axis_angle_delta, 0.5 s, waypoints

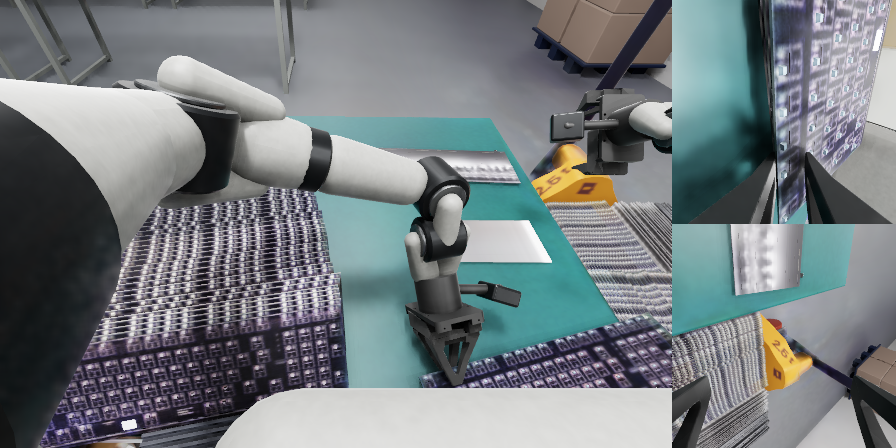R 586 -383 158, 71 0 -71, 71 0 71, 89. L 231 -101 21, -70 -18 -69, -67 -16 73, 17. Base. Camera 65 60 481, 70 -1 -72, 0 -100 1

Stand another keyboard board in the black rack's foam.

right position: 0.0 0.0 0.0; gripper: 9.0
left position: 0.5 0.1 1.7; rotation: 0.05 -0.11 -0.99 2.5; gripper: 0.0
base: 0.0 0.0 0.0
